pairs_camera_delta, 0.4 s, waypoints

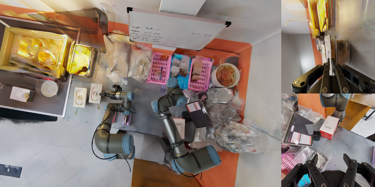R 261 77 1210, 17 51 84, -93 36 -3, 88. L -358 9 1326, -91 -6 40, 39 17 91, 12. Camera 1449, 0 -6 -100

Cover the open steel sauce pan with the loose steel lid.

R: position x=+0 y=+0 z=+0 rotation rx=+0.1 ry=+0.0 rz=+0.0 | L: position x=+22 y=+1 z=-16 rotation rx=+0.0 ry=-0.1 rz=+0.0 grip=+7
